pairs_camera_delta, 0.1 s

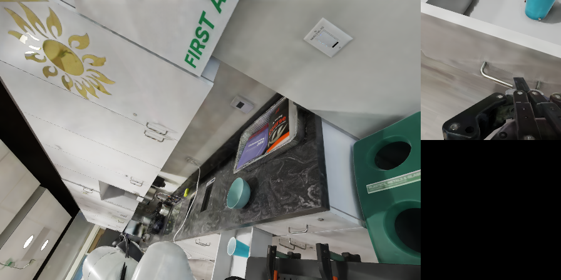R 46 819 985, 66 -12 74, 46 -72 -52, 0. Camera 737, -88 -42 -21

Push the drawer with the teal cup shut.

position x=+36 y=-6 z=+30 rotation rx=+1.2 ry=-0.9 rz=-1.0 grip=-1
